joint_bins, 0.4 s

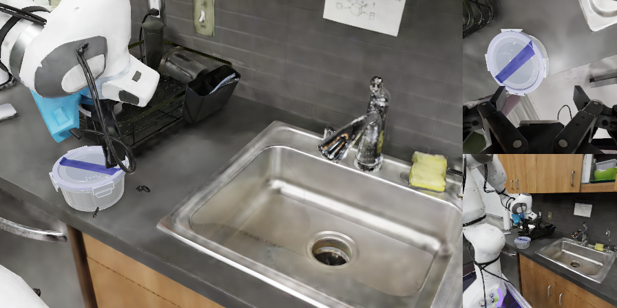R joints 3 -14 27 -151 38 150 21, 402 252 299, 12 32 -94, -37 -87 -34, 88. Camera -92 -394 818, 67 48 -56, 59 -81 0

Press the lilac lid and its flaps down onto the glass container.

done
